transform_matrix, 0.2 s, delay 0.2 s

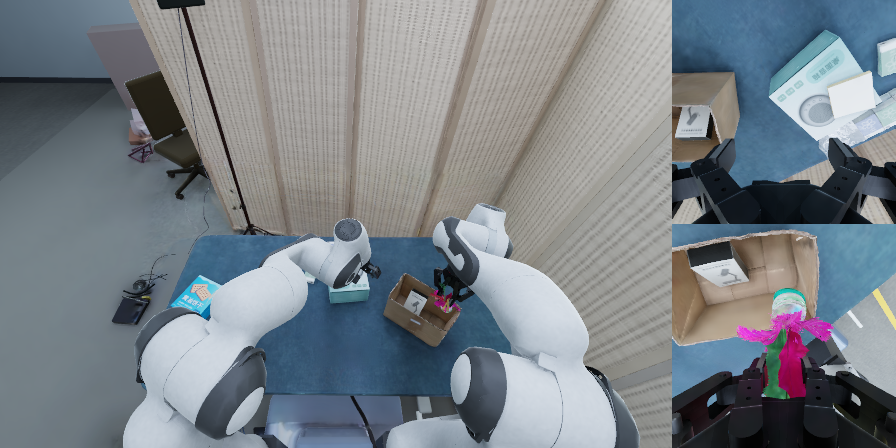R 380 -374 285, -31 19 -93, -72 -69 10, 28. L 505 -118 274, 27 -20 -94, 61 79 0, 85. Camera -53 -2 1121, 67 -3 -74, -2 -100 1
right matrix: 0.620 -0.719 -0.314 0.380 -0.701 -0.688 0.190 -0.374 -0.352 0.102 -0.930 0.285; gripper: 0.028
left matrix: -0.743 0.613 0.269 0.505 0.579 0.790 -0.204 -0.118 -0.337 0.004 -0.941 0.274; gripper: 0.085

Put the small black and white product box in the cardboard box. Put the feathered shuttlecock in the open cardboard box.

right matrix: 0.705 -0.602 -0.374 0.394 -0.601 -0.788 0.134 -0.371 -0.375 0.130 -0.918 0.285
left matrix: -0.741 0.619 0.262 0.499 0.582 0.786 -0.210 -0.119 -0.336 -0.003 -0.942 0.277
